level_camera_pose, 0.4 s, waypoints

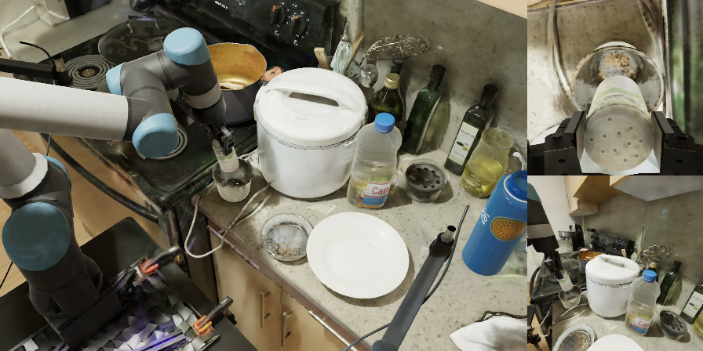R -97 775 802, 15 98 12, -61 0 79, 42. Camera 925, 0 74 67, 100 0 0
R476694451515598512439500579042

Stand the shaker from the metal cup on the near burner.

R476693451516598513439500579002
